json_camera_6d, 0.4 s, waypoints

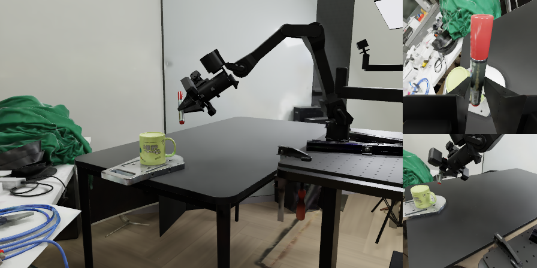R -66 -85 1139, -82 54 21, 46 38 80, 15. Camera 335, 0 -98 -20
{"arm": {"position": [-0.066, -0.085, 1.139], "rotation": [-0.351, -0.751, 0.559, 0.459, 0.382, 0.802], "gripper": 0.015}}

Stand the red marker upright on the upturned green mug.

{"arm": {"position": [-0.126, -0.087, 1.097], "rotation": [-0.365, -0.929, 0.068, 0.177, 0.002, 0.984], "gripper": 0.009}}
